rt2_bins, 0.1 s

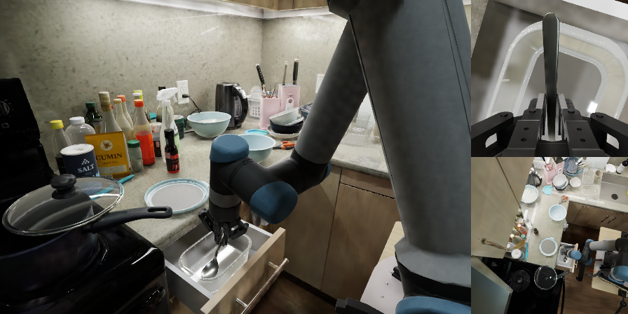R 470 37 -42, 20 -12 -97, -93 -35 -15, 10. Camera 103 429 420, 58 -71 -39, -77 -63 0

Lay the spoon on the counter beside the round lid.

0 126 126 138 129 127 124 255
